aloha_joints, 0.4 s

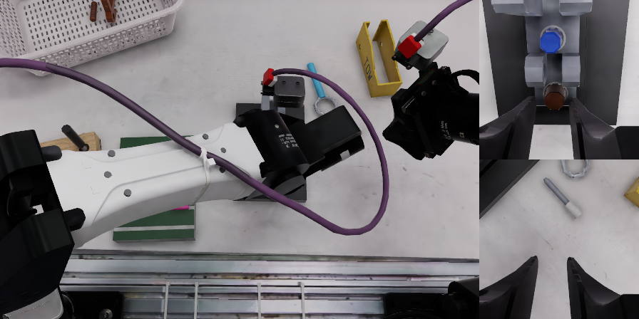R joints 11 61 48 -37 -24 -25, 257 -200 151, 51 49 -71, 70 -71 1, 26. L joints -63 109 80 -45 -28 -58, 224 -26 59, 52 0 -85, -3 -100 -2, 31. Camera -3 17 690, 36 1 -93, 1 -100 -1
[-1.102, 1.909, 1.395, -0.793, -0.484, -1.007, 0.37, 0.188, 1.059, 0.846, -0.654, -0.412, -0.430, 0.31]

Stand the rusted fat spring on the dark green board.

[-1.093, 1.916, 1.394, -0.769, -0.481, -1.009, 0.36, 0.188, 1.059, 0.846, -0.654, -0.412, -0.430, 0.30]
